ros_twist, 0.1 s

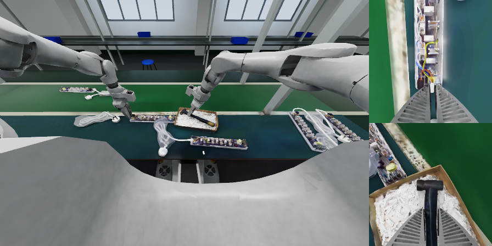R 332 -19 46, 20 29 -94, 82 -57 0, 27. L 309 422 38, 0 0 -100, -100 3 0, 10. Base. Head 0 48. Camera -236 26 568, 67 0 -74, 0 -100 0

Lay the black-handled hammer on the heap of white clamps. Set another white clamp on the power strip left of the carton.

right_twist: {linear: {x: 0.001, y: -0.001, z: 0.025}, angular: {x: 0.00, y: 0.00, z: 0.00}}
right_gripper: {position: 0.050}
left_twist: {linear: {x: -0.010, y: -0.004, z: 0.055}, angular: {x: 0.00, y: 0.05, z: 0.01}}
left_gripper: {position: 0.020}
cmd_vel: {linear: {x: 0.000, y: 0.000}, angular: {z: 0.00}}
head: {pan: 0.00, tilt: 0.00}
